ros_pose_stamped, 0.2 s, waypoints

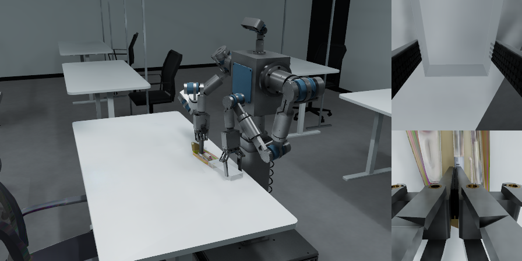R 251 -139 31, 0 0 -100, 100 3 0, 0. L 194 152 20, -4 16 -99, -98 -19 1, 73. Camera 951 1673 861, -32 -88 -34, -94 35 0
right_pose: {position: {x: 0.2507, y: -0.1386, z: 0.0309}, orientation: {x: 0.696, y: 0.718, z: -0.002, w: 0.000}}
right_gripper: {position: 0.0000}
left_pose: {position: {x: 0.1938, y: 0.1517, z: 0.0200}, orientation: {x: -0.768, y: 0.635, z: 0.066, w: 0.050}}
left_gripper: {position: 0.0731}

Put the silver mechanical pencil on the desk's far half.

right_pose: {position: {x: 0.2531, y: -0.1399, z: 0.0344}, orientation: {x: 0.693, y: 0.721, z: -0.001, w: 0.000}}
right_gripper: {position: 0.0150}
left_gripper: {position: 0.0649}
